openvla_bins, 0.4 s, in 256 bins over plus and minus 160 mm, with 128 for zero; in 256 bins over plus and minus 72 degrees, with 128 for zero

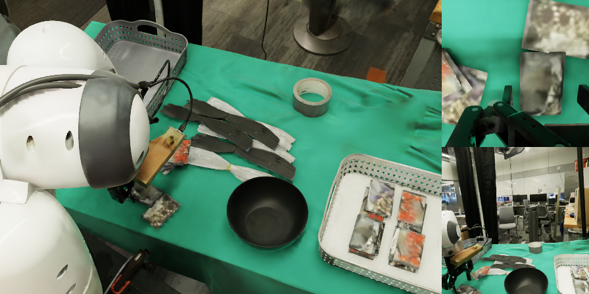R -184 94 1079, 10 60 79, -51 71 -48, 71. Camera 961, 0 -56 -83

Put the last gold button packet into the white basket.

128 132 132 128 128 128 224
